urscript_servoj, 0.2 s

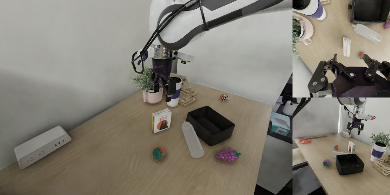R joints 11 51 -7 -62 7 111 -64, 758 97 184, -2 1 -100, -92 40 2, 88. Camera 476 525 501, 56 -64 -53, -77 -64 -4
servoj([0.1995, 0.8844, -0.1251, -1.0899, 0.1266, 1.9452, -1.1145])
rq_move(0)

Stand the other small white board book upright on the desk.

halt
